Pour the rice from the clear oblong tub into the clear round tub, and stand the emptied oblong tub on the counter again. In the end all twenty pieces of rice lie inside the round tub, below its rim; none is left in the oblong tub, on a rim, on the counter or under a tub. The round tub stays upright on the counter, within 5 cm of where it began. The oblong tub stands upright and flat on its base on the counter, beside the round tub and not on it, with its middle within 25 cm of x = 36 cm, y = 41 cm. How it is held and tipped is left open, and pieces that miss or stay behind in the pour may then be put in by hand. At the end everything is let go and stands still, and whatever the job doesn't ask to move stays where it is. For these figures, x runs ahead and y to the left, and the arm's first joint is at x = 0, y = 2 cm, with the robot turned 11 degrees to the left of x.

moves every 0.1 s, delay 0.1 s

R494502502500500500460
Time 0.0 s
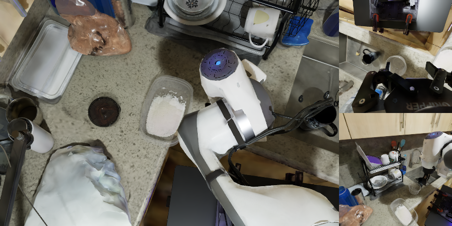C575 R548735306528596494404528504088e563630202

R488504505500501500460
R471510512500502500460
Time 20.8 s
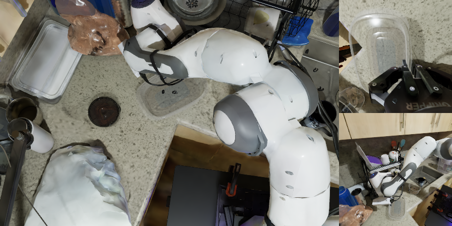C575 R496797362513596475455528585022e548669297

R501500499500500500520
R501498499500500500511
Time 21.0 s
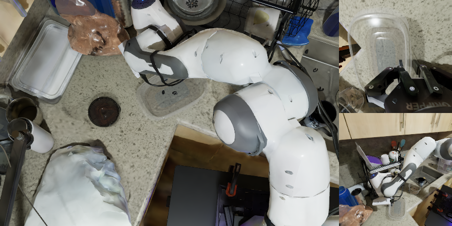C575 R496798361513596475455528585040e548669297

R501496500
R500496500
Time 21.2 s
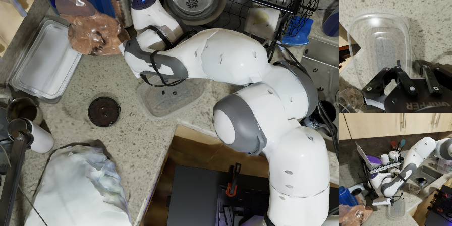C575 R496798361513596475455528585043e548669297

R500496500
R500496500
R500496500
R500497500
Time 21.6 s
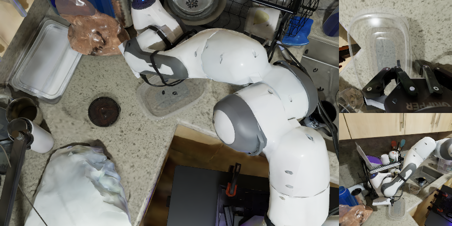C575 R496797362513596475455528585043e548669297

R501497499
R501499498
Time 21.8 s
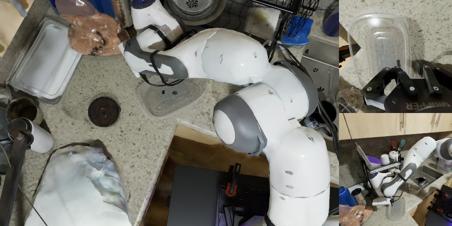C575 R496797362513596475455528585043e548668297

R500492499
R499486501
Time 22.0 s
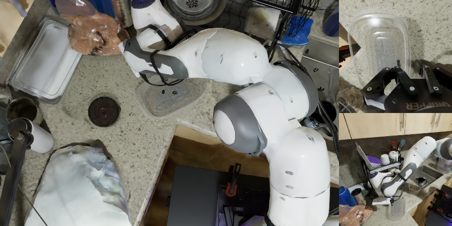C575 R496797362513596476455528585043e548668296

R498466502
R498448503
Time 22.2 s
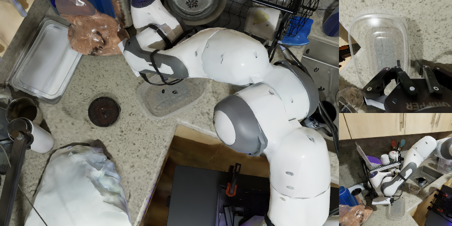C575 R496794363513596476455527585043e548667296

R501435494499500500540
R503428486498500501540
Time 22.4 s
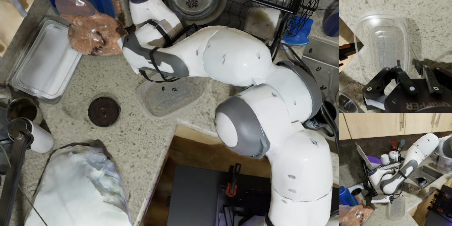C575 R496786364514596477455527585044e549663294

R508438475497500502540
R512451467497500502535
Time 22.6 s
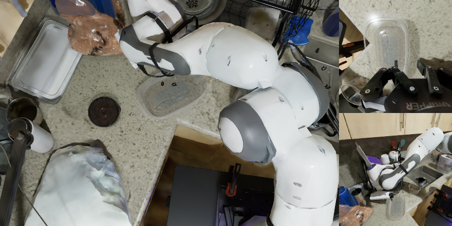C575 R497775363515596478456526586062e550658290

R512468468497500502526
R511481471497500502517
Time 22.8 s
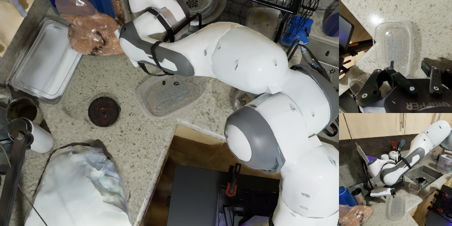C575 R499769360515596478456526586080e552652286

R506491478496499502508
R502496485497499503500
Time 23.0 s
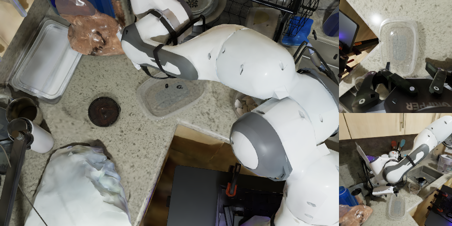C575 R501767357516596478456527586088e553650284

R498499491497499503500
R496500494497500504500
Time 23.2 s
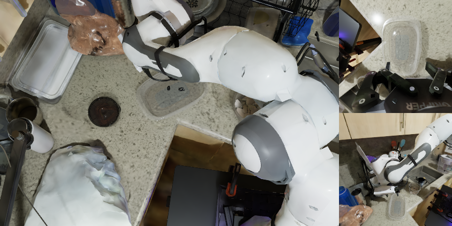C575 R502767355516596477456527585088e553649283

R495499496497500504500
R494499496498500504500
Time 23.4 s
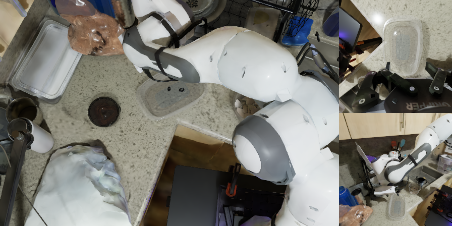C575 R501767355515596477456528585088e554648283

R495499498498500503500
R497499499
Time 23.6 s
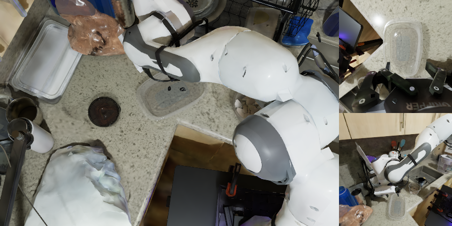C575 R501767354514596476455528585088e554648283

R498499499
hold
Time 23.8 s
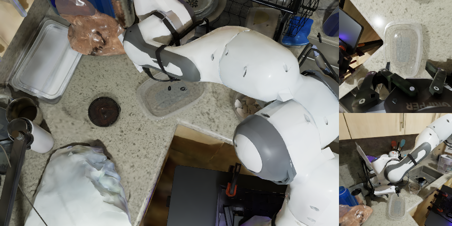C575 R500767354513596475455528585088e554648283

hold
hold
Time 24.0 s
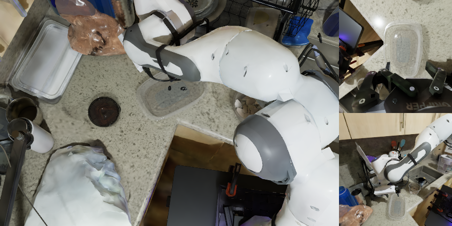C575 R500767354513596475455528585088e554648283

hold
hold
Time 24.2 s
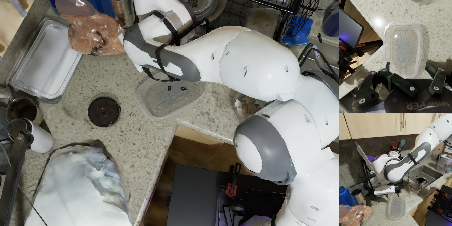C575 R500766354513596475455528585088e554648283

hold
hold
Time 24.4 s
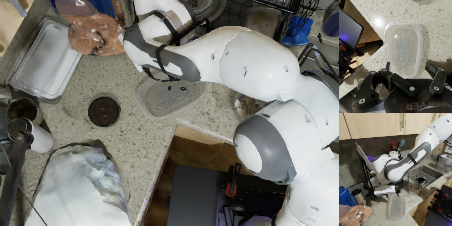C575 R500766354513596475455528585088e554648283

hold
hold
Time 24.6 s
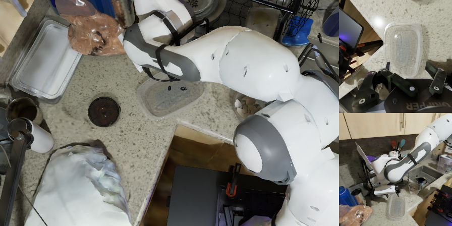C575 R500766354513596475455528585088e554648283

hold
hold
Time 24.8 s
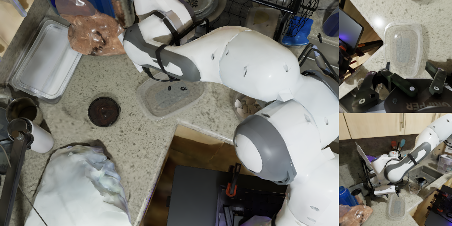C575 R500766354513596475455528585088e554648283

hold
hold
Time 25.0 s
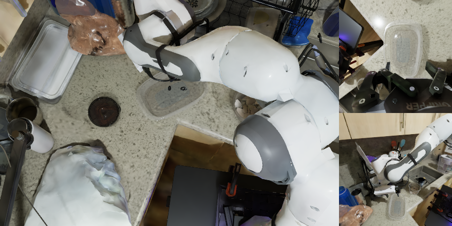C575 R500766354513596475455528585088e554648283

done
